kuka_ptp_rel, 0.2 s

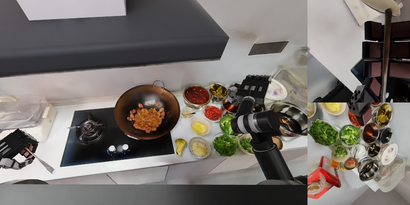R joints 124 -76 -114 -95 -48 68 33, 625 -500 379, 77 12 -63, 13 -99 -3, 117, tips -37 85 167, 69 210 227, 65 238 202, 65 257 170. L joints 83 41 87 36 30 78 115, 395 652 184, 0 -93 -37, -94 -13 32, 0, tips -15 -102 153, -25 -90 114, -29 -105 87, -29 -125 64. Torso joints 162. Base. Camera 112 -1 1003, 62 0 -79, 0 -100 0

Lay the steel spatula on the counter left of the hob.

L: PTP_REL {A1 3.61, A2 -3.15, A3 -3.94, A4 -3.55, A5 -3.13, A6 -2.29, A7 1.79}
SET_base({forward 0.1, left -0.1, turn_left 0.33})
